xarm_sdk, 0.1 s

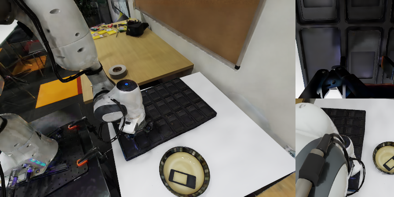R 413 -130 46, -1 0 -100, 99 -12 0, 63. Camera 304 -496 696, 31 63 -71, 85 -52 -10
arm.set_servo_cartesian([412.6, -129.7, 46.2, -179.7, 0.2, 83.2])
arm.set_gripper_position(614)

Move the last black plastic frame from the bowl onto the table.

arm.set_servo_cartesian([413.2, -129.7, 66.6, -179.8, 0.3, 83.5])
arm.set_gripper_position(615)
